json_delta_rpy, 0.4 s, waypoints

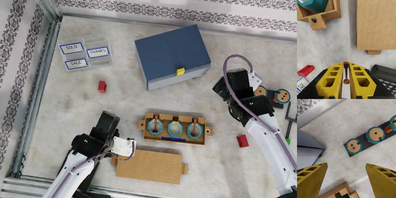R 453 -187 130, 47 -16 -87, -50 -86 -11, 83. L 234 221 76, 17 -10 -98, -98 8 -17, 9. Camera 188 83 946, 24 3 -97, 13 -99 0

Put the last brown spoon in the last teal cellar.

{"right": {"position": {"x": 22.3, "y": -29.0, "z": -19.9}, "rotation": {"roll": 1.8, "pitch": 12.6, "yaw": -8.4}, "grip": 0.90}, "left": {"position": {"x": 31.2, "y": -43.5, "z": 28.3}, "rotation": {"roll": -11.0, "pitch": -2.5, "yaw": 18.5}, "grip": 0.00}}
